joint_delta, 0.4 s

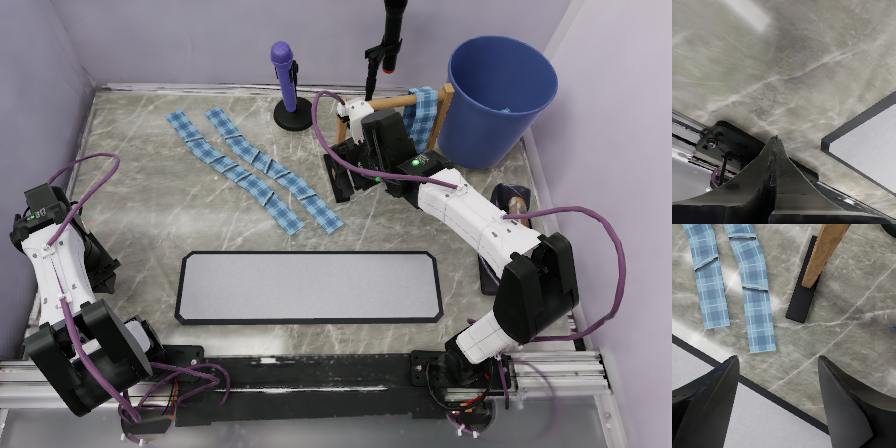R joints 34 88 72 -26 0 0, 348 -76 189, 63 41 -66, 55 -83 1, 66. L joints 34 61 44 -64 -2 -10, 125 389 92, 11 11 -99, 69 -72 0, 0. Camera -217 -6 980, 49 -4 -87, 1 -100 6

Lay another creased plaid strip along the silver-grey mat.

R563577447613523524501
